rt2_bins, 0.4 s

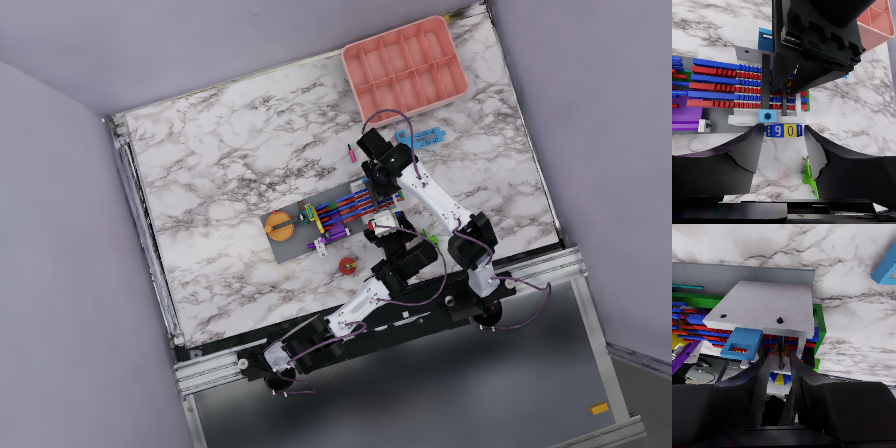R 342 -113 93, -3 15 -99, 10 -98 -15, 29. L 271 -114 100, 88 -9 -47, 7 -95 31, 57. Camera 228 49 1462, 5 -1 -100, -29 -96 0

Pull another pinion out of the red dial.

0 128 128 144 128 128 128 173 122 134 141 128 128 128 92
